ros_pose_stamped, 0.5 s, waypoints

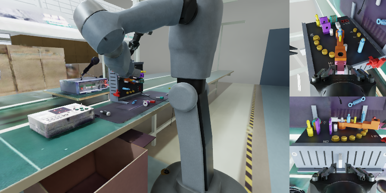R 524 -101 334, 51 1 -86, -3 100 0, 22. L 459 59 196, 73 -64 -25, -1 35 -94, 28. Camera -273 801 309, 57 -79 -24, -81 -59 0
right_pose: {position: {x: 0.5244, y: -0.1009, z: 0.3342}, orientation: {x: -0.015, y: 0.964, z: 0.004, w: 0.265}}
right_gripper: {position: 0.0218}
left_pose: {position: {x: 0.4592, y: 0.0586, z: 0.1955}, orientation: {x: -0.231, y: 0.756, z: -0.522, w: 0.320}}
left_gripper: {position: 0.0280}

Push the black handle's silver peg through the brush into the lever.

right_pose: {position: {x: 0.5246, y: -0.1008, z: 0.3342}, orientation: {x: -0.015, y: 0.963, z: 0.003, w: 0.269}}
right_gripper: {position: 0.0227}
left_pose: {position: {x: 0.4322, y: 0.0875, z: 0.1997}, orientation: {x: -0.231, y: 0.756, z: -0.522, w: 0.320}}
left_gripper: {position: 0.0286}
